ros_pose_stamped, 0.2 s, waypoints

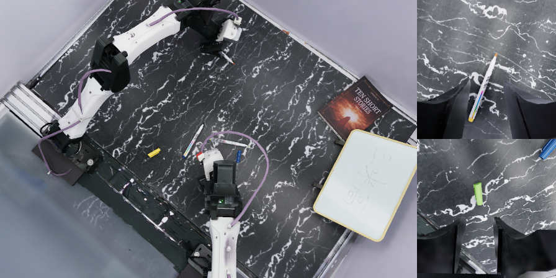R 191 -155 72, 16 24 -96, 88 -48 2, 42. L 561 134 61, 25 -70 -66, -95 -32 -2, 50. Camera 159 -132 1101, 13 11 -99, 64 -77 0
right_pose: {position: {x: 0.1905, y: -0.1554, z: 0.0719}, orientation: {x: -0.850, y: -0.505, z: -0.132, w: 0.065}}
right_gripper: {position: 0.0421}
left_pose: {position: {x: 0.5609, y: 0.1340, z: 0.0610}, orientation: {x: 0.738, y: -0.536, z: 0.337, w: 0.232}}
left_gripper: {position: 0.0498}

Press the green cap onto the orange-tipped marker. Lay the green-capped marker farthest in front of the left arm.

right_pose: {position: {x: 0.1835, y: -0.1583, z: 0.0690}, orientation: {x: -0.846, y: -0.517, z: -0.115, w: 0.065}}
right_gripper: {position: 0.0410}
left_pose: {position: {x: 0.5559, y: 0.1334, z: 0.0670}, orientation: {x: 0.730, y: -0.538, z: 0.339, w: 0.249}}
left_gripper: {position: 0.0493}
